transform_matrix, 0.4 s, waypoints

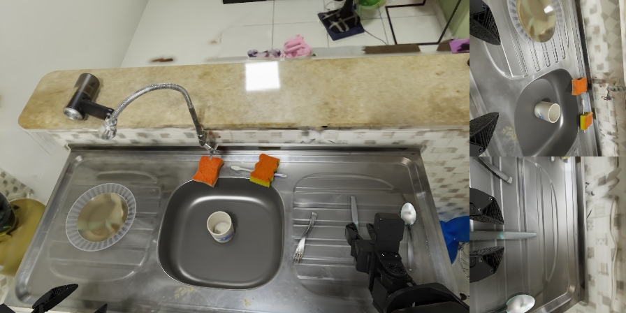R 484 -201 165, 75 -2 -66, -3 -100 -1, 31. L 266 445 238, 75 -31 -59, -38 -93 1, 92. Camera 176 1 979, 54 16 -83, 9 -99 -13
right matrix: 0.661 -0.035 0.749 0.484 -0.030 -0.999 -0.019 -0.201 0.750 -0.010 -0.662 0.165; gripper: 0.031
left matrix: 0.546 -0.376 0.748 0.266 -0.213 -0.926 -0.310 0.445 0.810 0.010 -0.586 0.238; gripper: 0.092

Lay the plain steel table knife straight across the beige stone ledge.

right matrix: 0.665 -0.033 0.746 0.509 -0.027 -0.999 -0.020 -0.201 0.746 -0.007 -0.665 0.118; gripper: 0.030
